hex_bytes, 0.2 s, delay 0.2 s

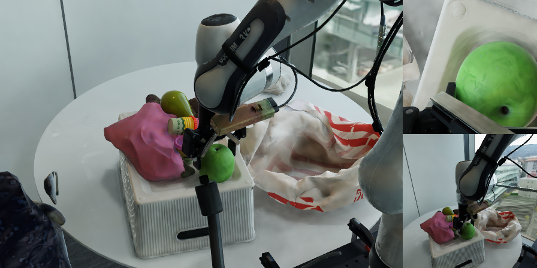R 29 827 1069, -1 100 -1, -84 -1 -54, 88. Camera 1017, 0 57 82, 100 0 0

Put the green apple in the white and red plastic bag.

8008008008017F67FD74A
